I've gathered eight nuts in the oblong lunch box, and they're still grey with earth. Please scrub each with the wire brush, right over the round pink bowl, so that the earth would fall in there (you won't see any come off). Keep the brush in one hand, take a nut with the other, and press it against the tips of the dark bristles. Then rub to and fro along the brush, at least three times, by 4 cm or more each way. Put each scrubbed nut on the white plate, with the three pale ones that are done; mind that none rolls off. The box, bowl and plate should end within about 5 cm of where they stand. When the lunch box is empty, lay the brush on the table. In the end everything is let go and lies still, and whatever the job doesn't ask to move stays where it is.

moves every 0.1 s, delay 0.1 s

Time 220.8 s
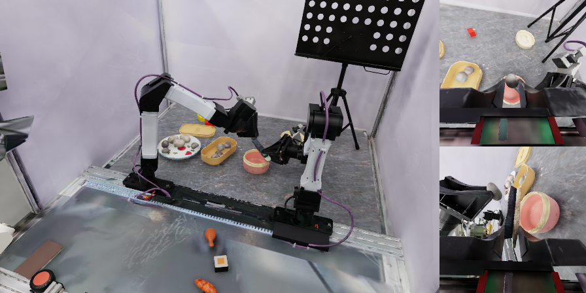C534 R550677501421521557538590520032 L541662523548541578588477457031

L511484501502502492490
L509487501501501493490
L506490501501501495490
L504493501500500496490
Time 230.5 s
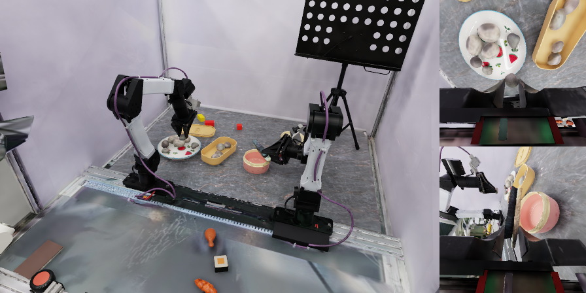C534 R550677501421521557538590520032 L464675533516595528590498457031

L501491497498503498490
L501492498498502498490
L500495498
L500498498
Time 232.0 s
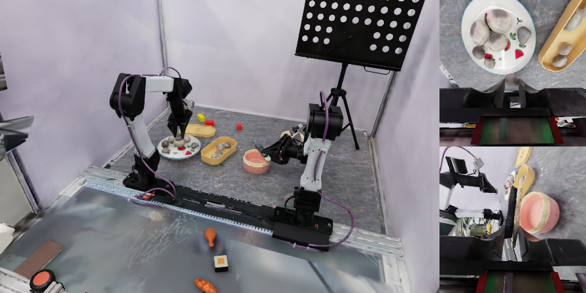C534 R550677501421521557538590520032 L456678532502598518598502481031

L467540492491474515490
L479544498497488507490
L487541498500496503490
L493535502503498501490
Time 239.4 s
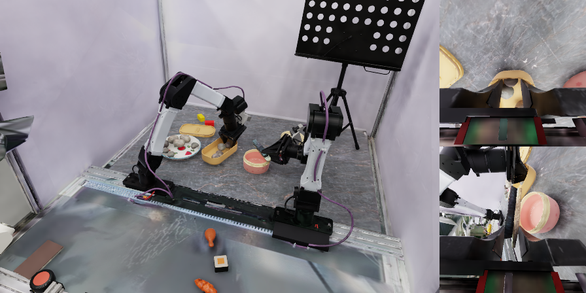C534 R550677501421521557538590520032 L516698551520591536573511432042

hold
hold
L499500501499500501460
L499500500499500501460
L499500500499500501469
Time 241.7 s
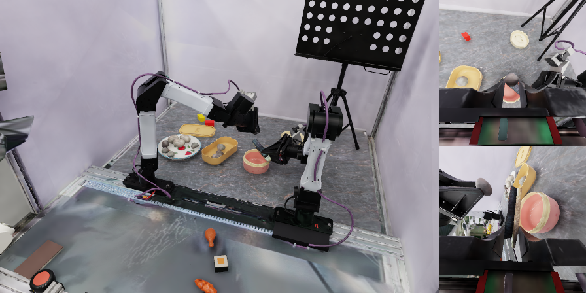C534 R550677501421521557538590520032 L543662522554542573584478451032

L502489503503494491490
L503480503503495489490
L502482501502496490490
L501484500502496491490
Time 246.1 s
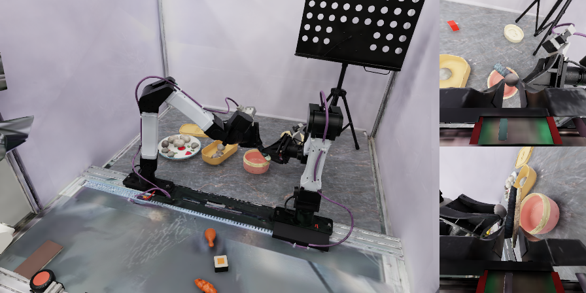C534 R550677502421520558538590522032 L544668514558535574581472449032

R498496496502497501490 L483501543500489501490
R499496499503498500490 L491502520500495502490
R501496501504500499490 L507502476500507502490
R501495503504501499490 L518503448500514502490
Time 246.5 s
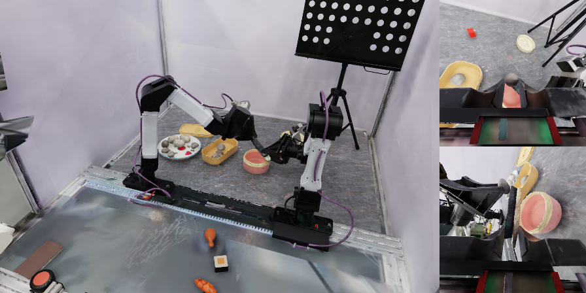C534 R549676501420520556537590522032 L540667524551534579586471458032

R502495504504501499490 L518503444500515502490
R502494505505501499490 L514503452500514502490
R501496502503500499490 L501503494499503502490
R499497499502499500490 L490504530499494502490
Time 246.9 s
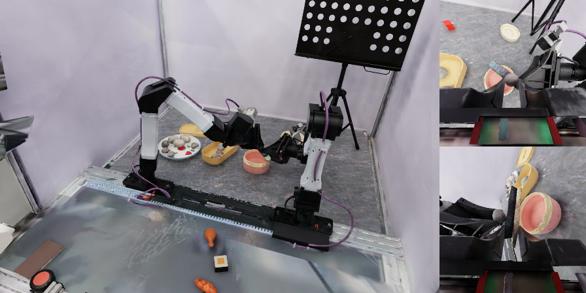C534 R550676501420519557538590523032 L546667507562534571579471445032

R499498497501498500490 L481504555499487502490
R498499495500497501490 L476504564499485502490
R499498497501498501490 L483504540499491502490
R500496500502499500490 L493504513499498503490
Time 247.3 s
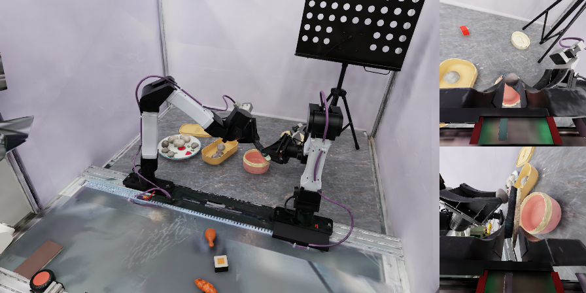C534 R549676501419519556537590523032 L540667525550534580586471458032

R501496502 L508504473499508503490
R502496504503501499490 L518504447499515503490
R502496504503502499490 L519504442499516503490
R502495506504502499490 L514504450499515503490
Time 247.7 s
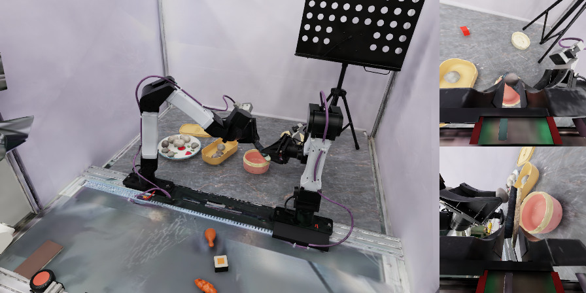C534 R549676501419519556537590523032 L544667514558534575582471450032

R501496503503501499490 L500504494499503502490
R500497500502499500490 L490504530499494502490
R499498498 L481505553499488502490
R498499496501497500490 L476505564499485502490
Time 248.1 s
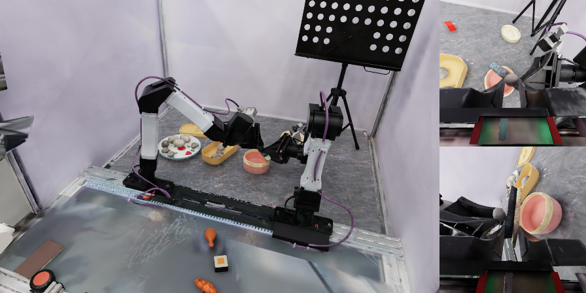C534 R549676501420519556537590523032 L543667517555533576583471453032

R499498498501498500490 L483505540499491503490
R500497500502499500490 L493505513499498503490
R501496503503501499490 L508505473499509503490
R502496504503501499490 L518505447499516503490
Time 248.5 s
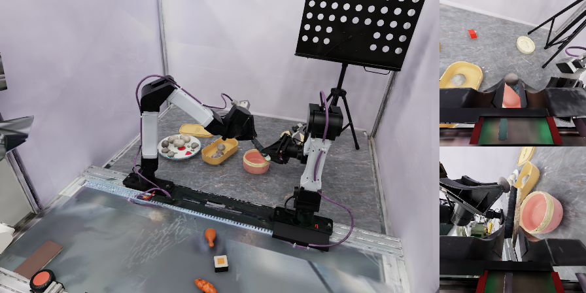C534 R549676501419519556537590522032 L540667525550533580586471458032

R502495505504502499490 L518505442499517503490
R503495506504502499490 L514505451499515503490
R501496503503501499490 L500505494499504503490
R500497500502499500490 L490505528499495503490
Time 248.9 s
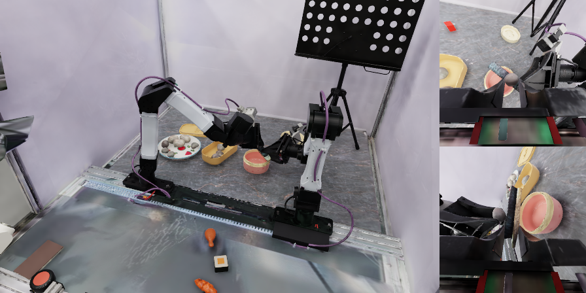C534 R549676501419519556537590523032 L546666508561533572579471446032

R499498498 L481505552499488503490
R498499496501498500490 L475505564499485503490
R499498498 L482506541499491503490
R500497500502499500490 L492506514499498504490
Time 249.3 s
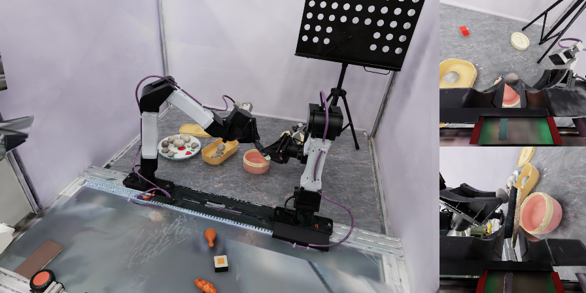C534 R549676501419519556537590523032 L540666525550533580586470459032

R501496502 L508506473499509504490
R501496503503501499490 L518506446499516504490
R502495504503501499490 L518506441499517503490
R502495505504502499490 L514506450499515504490
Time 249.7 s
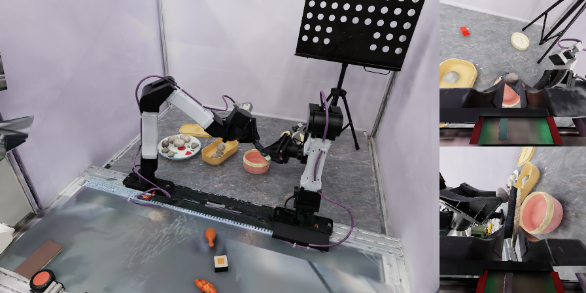C534 R549676501419519556537590522032 L544666514558533575581470450032

R501496502503500499490 L500506493499504504490
R500497500502499500490 L489506530499494504490
R499498498 L480506554499488503490
R498498496501497501490 L475506564499485503490
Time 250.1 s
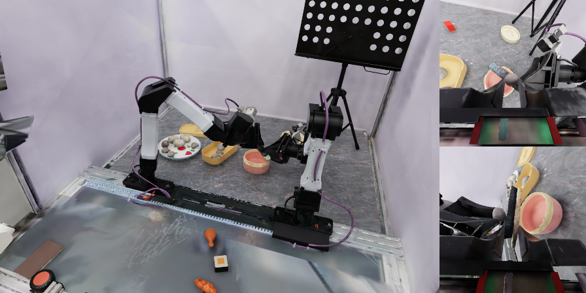C534 R549676501420519556537590523032 L544666515557533575582470451032

R500501498499500500490 L476501543499490505490
R502505501498502499490 L479497519498496506490
R503505502498503498490 L468496501490504515490
R503504503499503498490 L452493496483509522490
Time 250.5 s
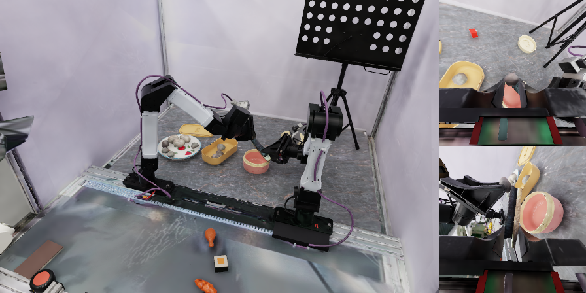C534 R549676501419519555536591522032 L537669526547537580588474460032

R503504503499503498490 L433493495477511523490
R503502503501503498490 L420495498474511521490
R503502503501502498490 L409508493472513522490
R502502503501502498490 L404521486470516525490
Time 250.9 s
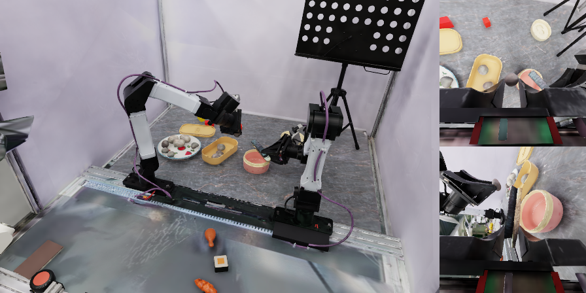C534 R549677501419520556536591520032 L517664529543559568590480460032

R502501503 L399530481469518527490
R502501502 L399531477468519527490
L402525478470519524490
L405519480472519521490
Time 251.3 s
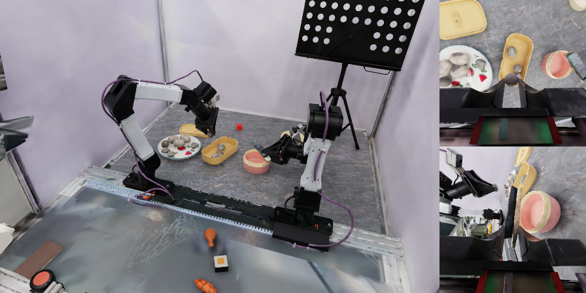C534 R550677501421521557538590520032 L487670531531582548591490459032

L423511492481513515490
L441503503489506510490
L470497501494505504490
L488494498497506501490
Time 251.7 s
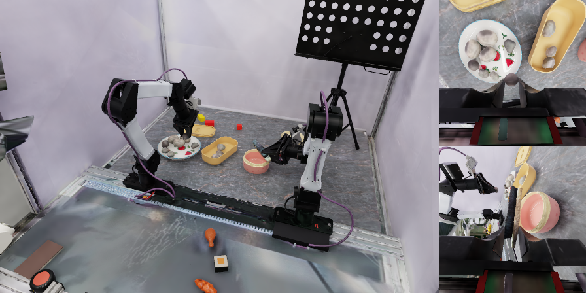C534 R550677501421521557538590520032 L465674534518591536592498460032

L499493495497506499490
L502493495497506498490
L502493496497504497490
L502493496497504497490
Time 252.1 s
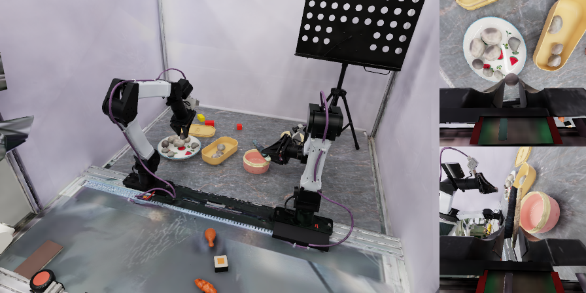C534 R550677501421521557538590520032 L464674533519592535590498457032

L502493497498503498490
L501496498
L501498498
hold
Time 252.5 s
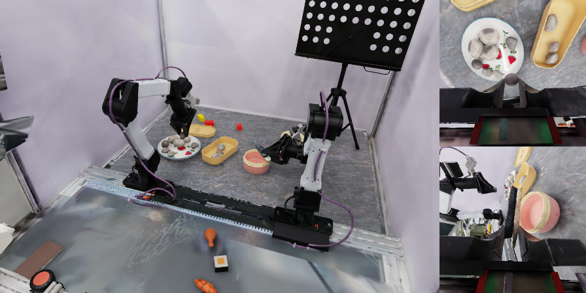C534 R550677501421521557538590520032 L465672532521592533589496455032

hold
hold
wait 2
L491505511504501503490
L481510520507504507490
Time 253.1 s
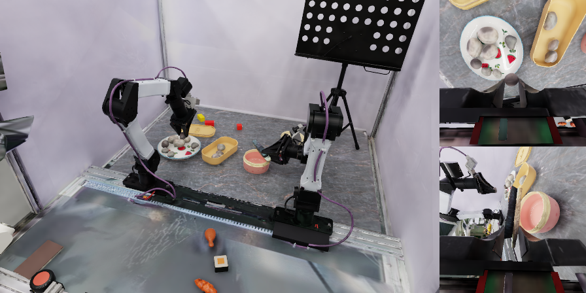C534 R550677501421521557538590520032 L464672533521592533589496454032

L468520533511505512490
L459531541514507516490
L466543532510504513490
L477547521506502508490
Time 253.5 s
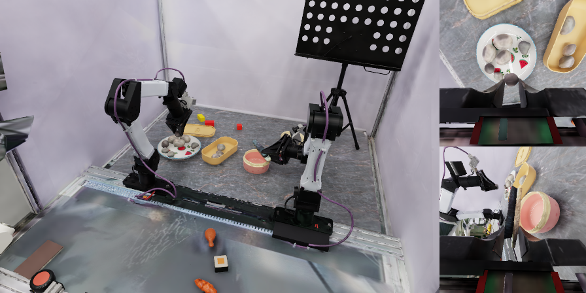C534 R550677501421521557538590520032 L455678541514591539587508452032

L490541511504501503490
L495536505502500501490
L495531500501499501490
L495530497499499501490
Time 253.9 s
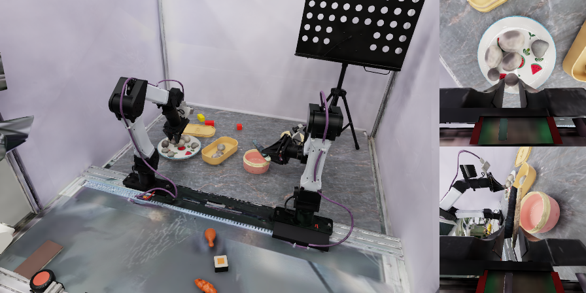C534 R550677501421521557538590520032 L452689543512591540587510451032

L495523496
L496516497
L497514497
L496514497
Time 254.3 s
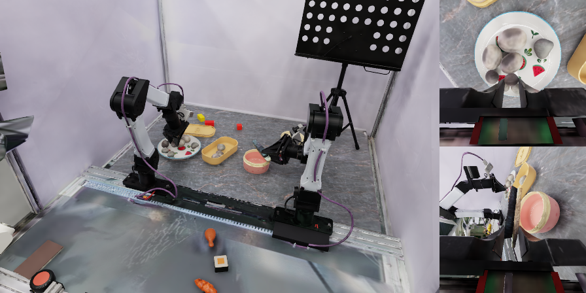C534 R550677501421521557538590520032 L452691542512591539587510452032

L496514497
L497514496
L497513495
L497513494
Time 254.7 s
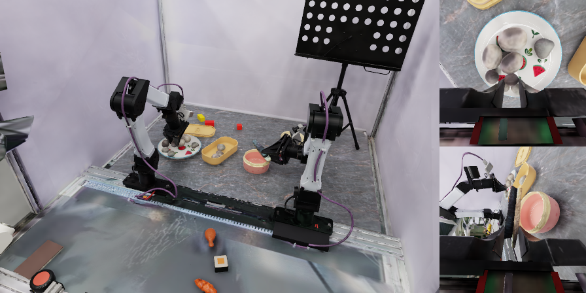C534 R550677501421521557538590520032 L452691543512591541587510452032

L497513494
L497513494
L497513494
L497513494
L497513494
L497513493498500502514
L497512494498500502508
L497511493498500502507
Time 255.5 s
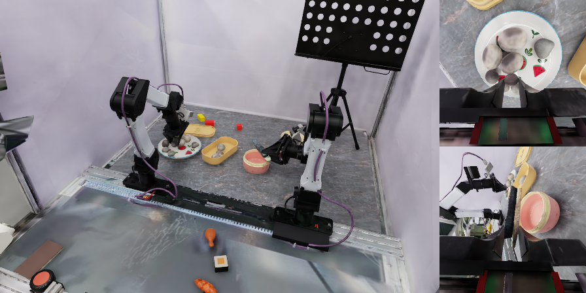C534 R550677501421521557538590520032 L452692543512591540587510452041

L497506495
L498490491497500502500
L497477487495499502500
L497458484495482502500
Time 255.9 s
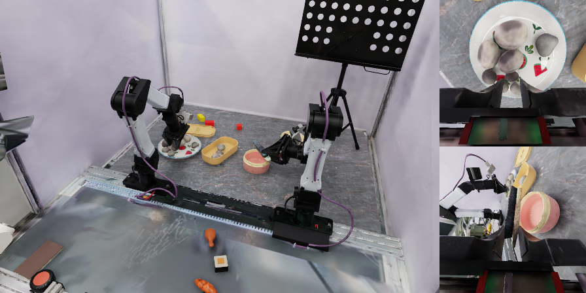C534 R550677501421521557538590520032 L451693540510593535587509452039

L498439487498464502500
L516441498504448499500
L532454503507440498500
L549481503506438497526
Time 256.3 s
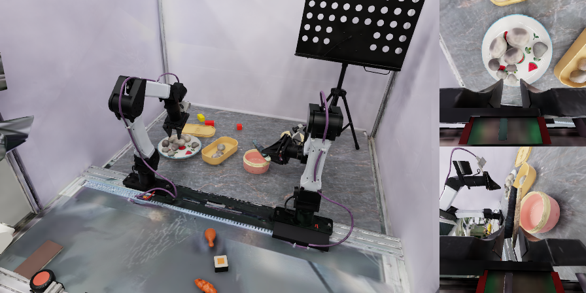C534 R550677501421521557538590520032 L457677542500591541598508482039

L557500505504437498526
L559509503503438499518
L559508503504439500500
L560504504505440500500
